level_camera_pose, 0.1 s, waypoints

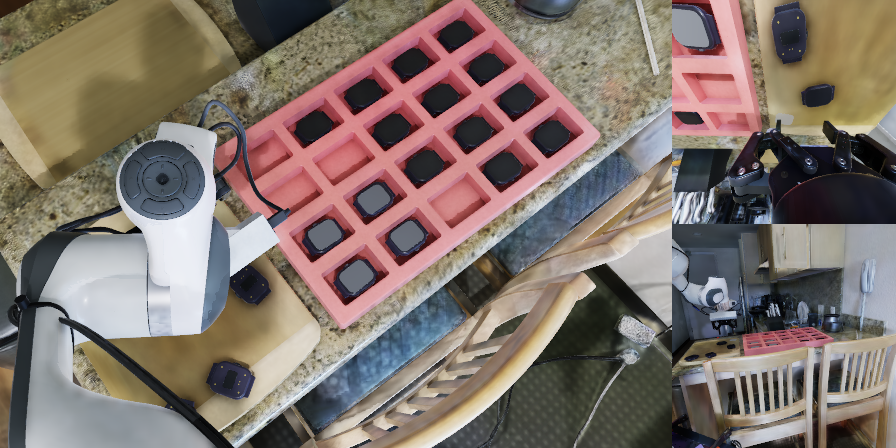R -214 771 297, -21 95 25, -79 -2 -61, 76. Camera 848, 0 94 35, 100 0 0
R446693324479595525421498439076

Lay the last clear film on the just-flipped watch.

R445694333489598517416500446075
